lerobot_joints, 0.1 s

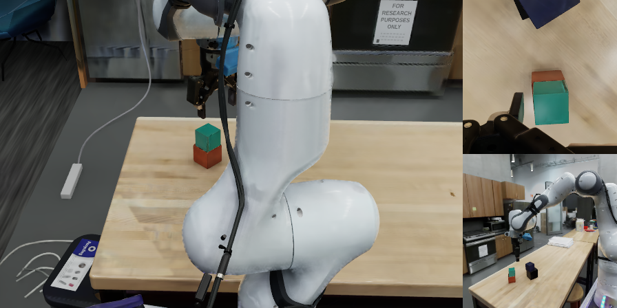R joints 20 8 -2 -121 1 130 -33, 533 175 175, -3 0 -100, -76 65 2, 88. Camera -549 -15 844, 80 12 -58, 15 -99 0
{"j1.pos": 19.6, "j2.pos": 8.0, "j3.pos": -1.6, "j4.pos": -121.4, "j5.pos": 1.1, "j6.pos": 130.2, "j7.pos": -32.9, "grip.pos": 99}

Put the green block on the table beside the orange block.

{"j1.pos": 20.0, "j2.pos": 11.5, "j3.pos": -1.3, "j4.pos": -117.9, "j5.pos": 0.3, "j6.pos": 130.5, "j7.pos": -34.0, "grip.pos": 99}
